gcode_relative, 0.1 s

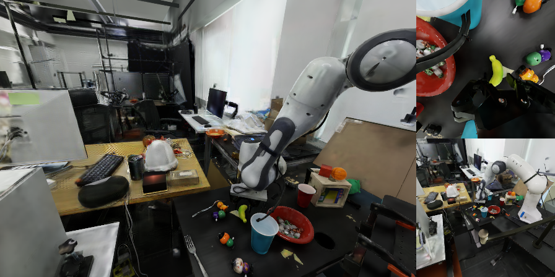R 583 78 31, -1 -1 -100, 82 58 -1, 58. Camera 247 601 602, 70 -61 -36, -65 -76 4

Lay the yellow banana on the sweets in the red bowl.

G91 G1 X0.1 Y-0.2 Z-2.9 A0.0 B0.0 C0.0 S57.5
